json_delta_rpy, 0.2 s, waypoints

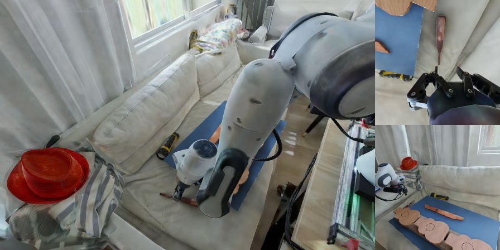R 553 327 142, 33 12 -94, -34 94 0, 61. Camera 261 548 856, 49 -54 -68, -78 -62 -7

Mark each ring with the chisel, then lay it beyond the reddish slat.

{"arm": {"position": {"x": -3.2, "y": -8.6, "z": -40.1}, "rotation": {"roll": 0.0, "pitch": 0.2, "yaw": 0.0}, "grip": 0.68}}
